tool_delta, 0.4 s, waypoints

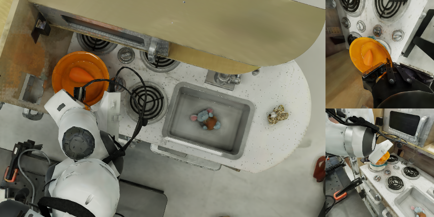R -234 1228 106, -16 93 32, -7 31 -95, 5. Camera 1335, 0 100 8, 100 0 0

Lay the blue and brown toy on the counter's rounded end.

R500502501500500500533
